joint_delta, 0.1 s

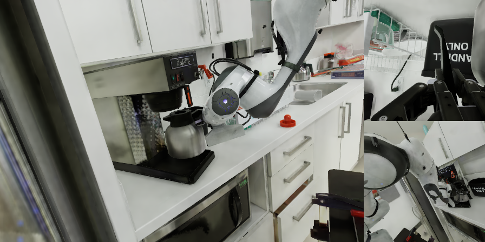R joints -81 49 56 -126 -149 117 123, 589 -354 158, 54 -72 -43, 76 64 -10, 16. Camera 222 349 418, 56 -78 -29, -83 -53 -18

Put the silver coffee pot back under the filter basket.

R499482496492446559503485
